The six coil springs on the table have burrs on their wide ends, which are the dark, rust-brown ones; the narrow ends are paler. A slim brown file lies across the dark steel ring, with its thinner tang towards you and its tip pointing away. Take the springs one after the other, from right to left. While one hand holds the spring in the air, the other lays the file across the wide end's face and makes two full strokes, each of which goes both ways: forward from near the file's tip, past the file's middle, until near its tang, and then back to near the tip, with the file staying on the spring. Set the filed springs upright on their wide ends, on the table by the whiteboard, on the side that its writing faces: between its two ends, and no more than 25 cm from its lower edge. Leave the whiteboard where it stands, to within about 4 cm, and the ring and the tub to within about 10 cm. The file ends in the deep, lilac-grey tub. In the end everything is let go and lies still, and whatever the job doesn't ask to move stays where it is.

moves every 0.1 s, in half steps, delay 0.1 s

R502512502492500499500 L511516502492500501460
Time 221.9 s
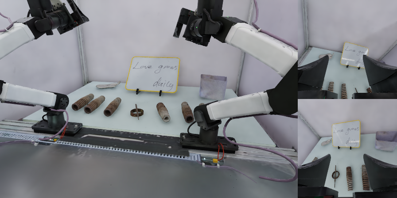C521 R540508450495499600596528505086 L420493476520478596590465473085

R505524503484500499500 L521532503485502504460
R507542507473500496500 L535556505473502508461
R509548507465500497500 L539572506465500512487
R506536501468498501500 L532570507467494511492
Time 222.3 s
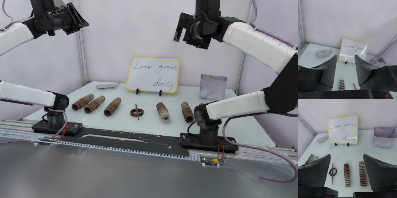C521 R541516452497512599597524500086 L427499476526488596589464471035

R503530495468496503500 L527568504468490513500
R503530493470496503500 L526566498469486511500
R505530493470496503500 L529562493469488509500
R507530493470496503500 L531560491471486507500
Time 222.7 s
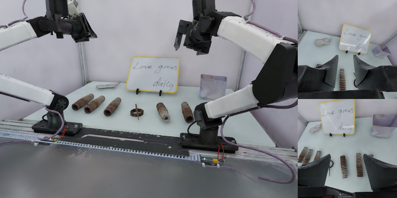C521 R542523452497530595598522496086 L436512476528508596592469476035

R507528493470498505500 L529558491473484506500
R505524493470498505500 L532552487474484504500
R501510494481496505500 L517526489482486501500
R503510495481496505500 L516524487484484499500
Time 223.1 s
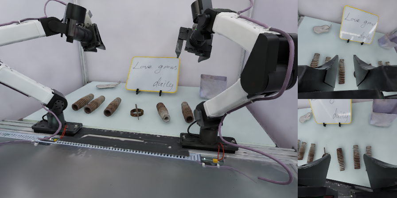C521 R544531452498547588598520492086 L444524475524526594595474482035

R505512495480498503500 L522528484484484499500
R510514496476498502500 L535536478482486501500
R506504497484496501500 L524524484488488500500
R508508497482496501500 L522526484488486500500
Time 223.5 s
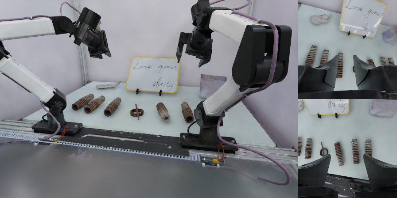C521 R545537453498559580597519488086 L452533472520537591597478487035

R509510494482496501500 L525530482486486500500
R514512496478496499500 L535534476486486500500
R510502496486496498500 L526524484490488500500
R510504496484496499500 L523528482490486502500
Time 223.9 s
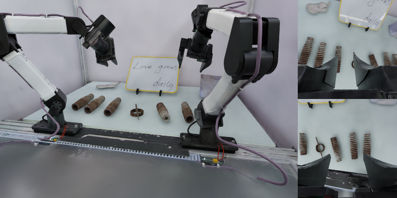C521 R548543452499570571597517485086 L458542468516546587598482491035

R512508496482496499500 L527526480490486502500
R518512497478496499500 L540534473488486504500
R514504500484496501500 L529524481492488503500
R512508498482494501500 L525524480492486503500
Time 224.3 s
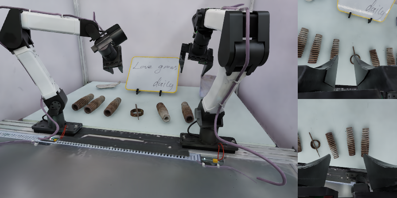C521 R550548452499580560597514483086 L465550464511554583599487495035

R512508496482494499500 L527522478492486501500
R516512499478496499500 L542530469488486502500
R514506498484496499500 L530526475492490503500
R516508498482496499500 L528530473490490504500
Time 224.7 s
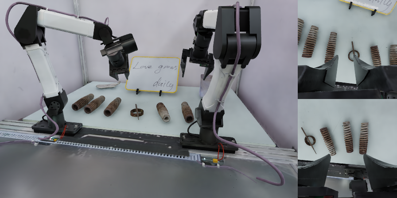C521 R552553452498587549598512482086 L471557461505559581600490501035

R516510498480496501500 L531530467488490504500
R520516499476496500500 L544538461485488504500
R516510499482496501500 L533530466486490504500
R515510496480494501500 L529532465487490506500
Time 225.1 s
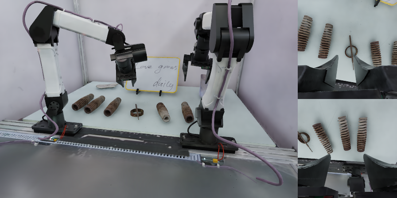C521 R554559452498593536598509481086 L478565456500564577600494505035

R517508495480494501500 L528530461487490506500
R522514497474496500500 L541538455485490506500
R516510498480496501500 L528532461487492508500
R521518495474496500500 L522534462487490508500
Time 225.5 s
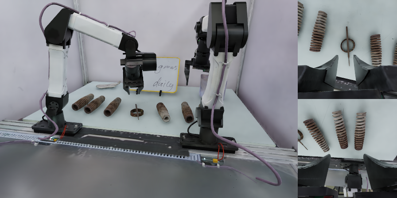C521 R557564452497597523598507481086 L485573451495569572600498508035

R527524492468496501500 L522528462487490508500
R537538492458496501500 L520516471491492506500
R539544490454494501500 L507508479495494505500
R530526487465494499500 L490492487499496504500
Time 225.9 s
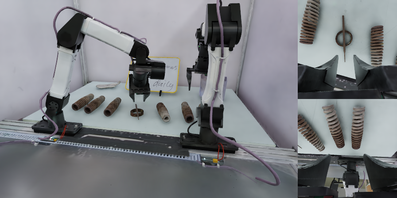C521 R561572452495600504598505481086 L489579447491572569599501512035

R526514488472494500500 L489482494
R526506488475494498500 L491482495
R529508489475496498500 L493482495
R526510488475496498500 L493484495
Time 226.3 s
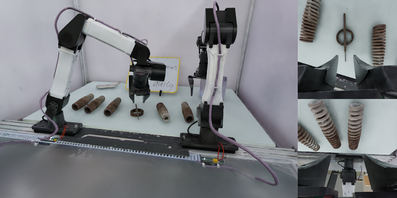C521 R564577452494599490598504482086 L488578447490572568599501513035

R522500484481496497500 L493488497
R518494487483496497500 L494492499
R519492489485498496500 L498494502
R520494489483498497500 L500494502
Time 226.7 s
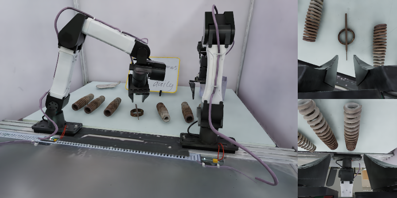C521 R565580451494598483598503483086 L487577446489572568599503513035

R520498487482498499500 L502494502
R520496485482498499500 L502496502
R516490487488498498500 L502496502
R512484488491498497500 L502496502
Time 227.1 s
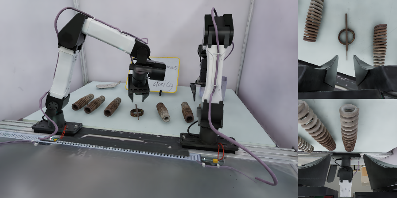C521 R567583451494597476598502483086 L487577446489572568599503513035

R510480488493498497500 L502496502
R510478488493498497500 L502496502
R508478489493498497500 L502496502
R509482491 L502496502
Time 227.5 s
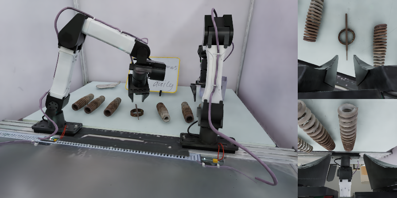C521 R567582451495597476599501483086 L487577446489572568599503513035

R505488491 L502496502
R503494491
R501498496
hold
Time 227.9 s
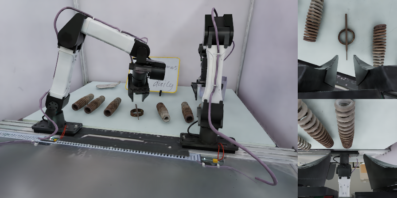C521 R568580449496596473599500484086 L487577446489572568599502513035

hold
hold
R498518502502500502488 L503522493498500498500
R498534502502500502488 L504542487496500499500
R498554500502498500492 L503570479494500499500
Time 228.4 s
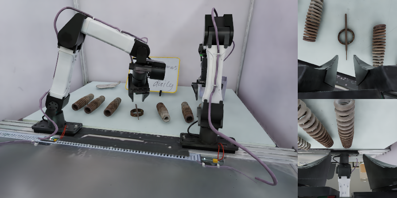C521 R568580450496596474599500484075 L488577446491572568599500513035

R497572496 L498594474492500503500
R495576495 L496604472490498504500
R496568501 L498598474490498504500
R497558505502496500500 L495594479491498506500
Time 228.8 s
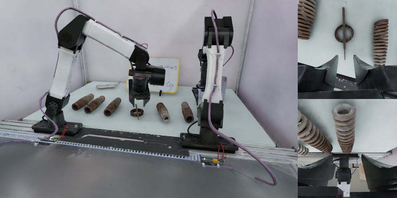C521 R568588448496596472599500484075 L489585444492573568599499513035

R496550503 L493586481493498505500
R496544501 L491578483493498507500
R495540497 L490574485493498507500
R495536497 L488568486493498509500
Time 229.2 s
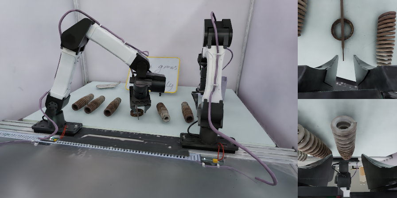C521 R569593450496596474599500485075 L490591443493574567599498513035

R495530495 L484558488493498509500
R495530493 L482558489493498509500
R493530491 L480558489496498511500
R492532489 L478562489496498511500
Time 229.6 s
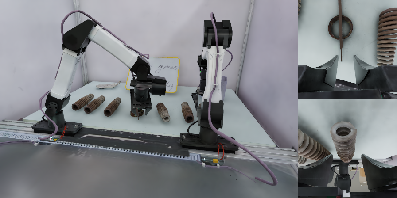C521 R569595450496597475599500485075 L491593443494575566599497513035

R492532489 L478562489496498511500
R493526491 L476556490496500511500
R493522493 L478548489496500511500
R493518491 L478544489496500511500
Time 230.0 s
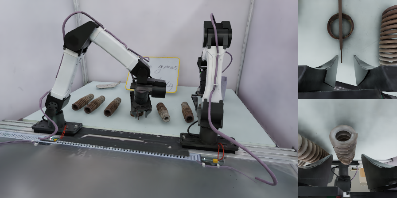C521 R569596450496597475599500485075 L491596443494575566599496514035

R494518491 L478542489496500511500
R494518489 L476542490494500513500
R492518489 L476542490494500513500
R494514491 L478536489496500513500
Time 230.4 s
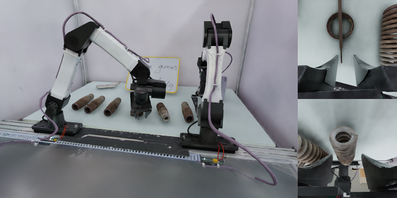C521 R569597449496596474599500485075 L490598442492575566599498514035

R497510496 L485524492497500509500
R498504500 L493512495
L491512495
L493512497
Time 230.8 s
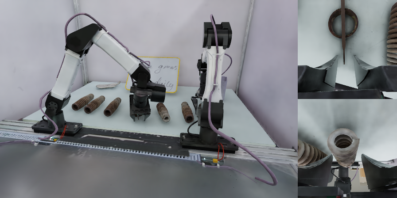C521 R568599449496596474599500485075 L489600442491575566599500513035

L491512497
L493512497
L493510497
L493510497
L493510497
L493510497
L493510497
R500498500500500500460 L493510497496500503466
R500498500500500500460 L493510497496500503466
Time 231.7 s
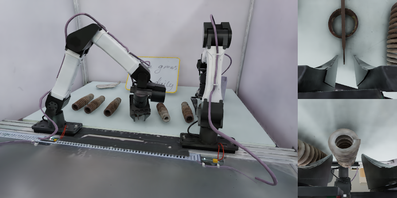C521 R568599449496596474599500485063 L489600442491575566599500514022

R500498500500500500460 L491510497497500505479
R500498500500500500460 L489510496497500505500
R500498500500500500460 L491510497
R500498500500500500460 L491510497
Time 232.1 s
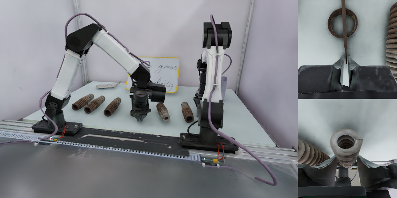C521 R568599449496596474599500485048 L489600442492575566599499514005

L491510497
L489510498
R500486500 L489498498
R500474500 L491486497
R500448500 L489458498
R502420500 L489432498497500507496
R490376502507494505490 L498394498501500494496
R478342503516488510490 L514358502506500477496
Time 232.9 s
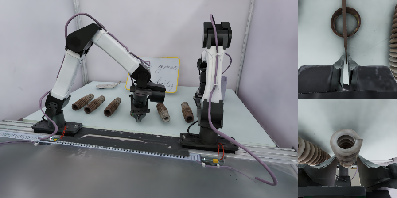C521 R568595449496596473599500486048 L487598440487576564599505514005

R457340499523478519490 L533354505513500455496
R442356491526472526490 L544358507519500442496
R447402484516476526490 L540392510519500451496
R445422484517476528490 L537418516522498450496
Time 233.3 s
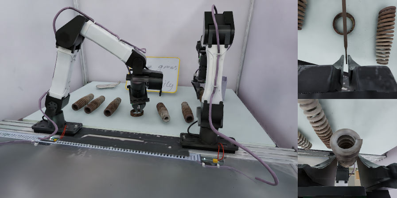C521 R563576450493599485600507498048 L490585438500577564599489513005

R443428495523474529490 L542430520526496447496
R434424502532468533490 L548428521528496437496
R424416506540466536490 L560414519529496427496
R422418504540464538490 L566408520530494420496
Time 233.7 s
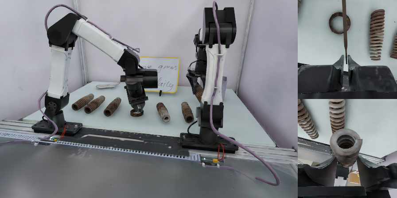C521 R556570449484598492598517512048 L491585437512573568596474511005

R420424507540466538490 L568406520530494418496
R420428507541464540490 L570406517529492416496
R418430509541464542490 L567404516529490416496
R418430509543464542490 L567398516527488415496
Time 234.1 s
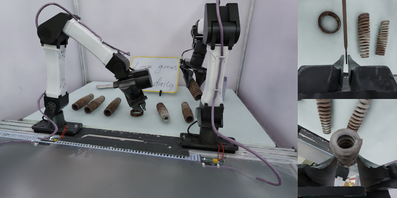C521 R547562449471596503591526532048 L495584437529562573587451507005

R416432509543464544490 L565394514527488413496
R414432509543464544490 L560390511525486413496
R413432512546462545490 L558386507522484411496
R411434512546462545490 L555380503522484411496
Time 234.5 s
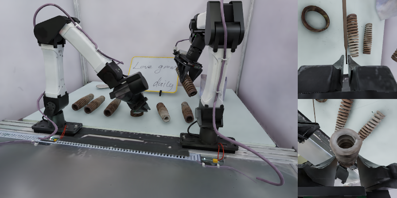C521 R538556448458590510580532550048 L500583436543547577571429503005

R411434512546462547490 L547382503520482412496
R411432514546462549490 L539388502519480416496
R411430514548460549490 L533396501515478419496
R409428514551460551490 L526400498512478421496
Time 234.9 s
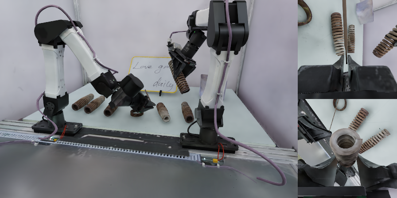C521 R530551447444582514566534567048 L506578433553527580547412498005

R409426514551458551490 L519398495508478424496
R409422512551458553490 L512400496505478430496
R409420514551456553490 L506402499502478437496
R411422512551456555490 L499412506498480450496
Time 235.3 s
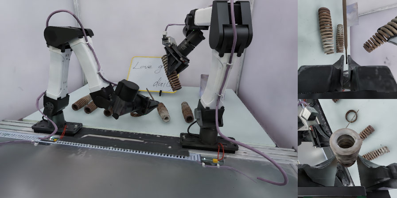C521 R521547447431571515549531581048 L509573430555511583525403495005

R410420508553454554490 L496424511498482462496
R412422506553454556490 L492436513498484472496
R415422503553456554490 L494446511499486480496
R430426505546462549490 L494456511498488484496
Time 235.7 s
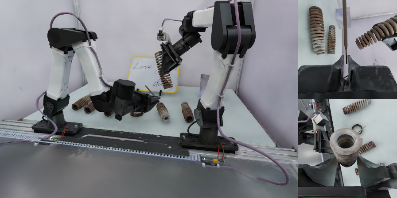C521 R512544446420559511531524592048 L509569431553505584515401496005

R438428506544466548490 L495460509498490486496
R442432505541468544490 L497462507498492486496
R446436503539468542490 L501464504498494488496
R447434498537468541490 L502468502498498490496
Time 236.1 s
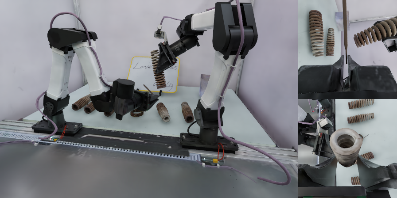C521 R507544446414551508520518596048 L508567432550504587513401497005

R456432501535472539490 L504474499497500492496
R457436499533474539490 L506480497497502494496
R457440497533472539490 L506492497
R455442495533472539490 L504506497
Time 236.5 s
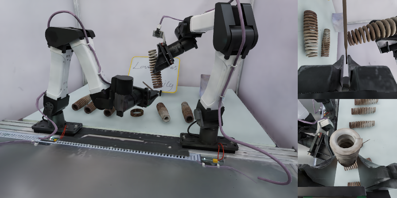C521 R504544446411546505513514598048 L508562432549502587508400498005

R459436496532474535490 L502514498
R465434497530478534490 L502512498
R469430497525480532490 L504510497
R471432494523480533490 L504508497
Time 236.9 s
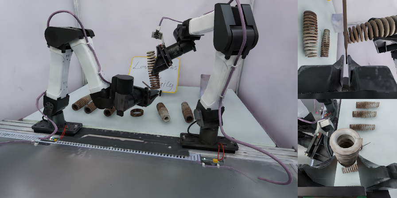C521 R502544447410543504509510599048 L508563432549503587509400498005

R473434494521482531490 L504506497
R472434492521482531490 L504504497
R474436492519482529490 L504504497
R476444490515482528490 L504504497
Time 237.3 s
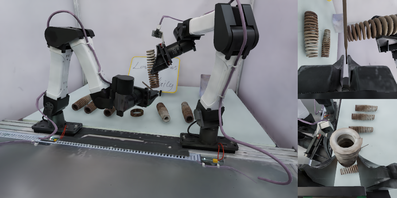C521 R501541447408540504507505600048 L508563432549503587509400498005

R480456491509486521490 L502504500
R487470496504490515490
R493480497504494510490
R498486498501496506490 L498504502
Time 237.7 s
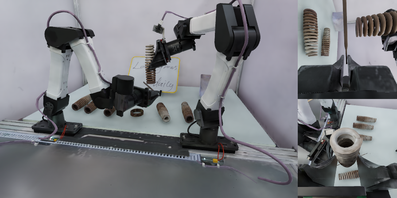C521 R499537446405531500501502600048 L509564432550503586509400498005

R500492500 L498502502
R502496502
R503498504
R503500504
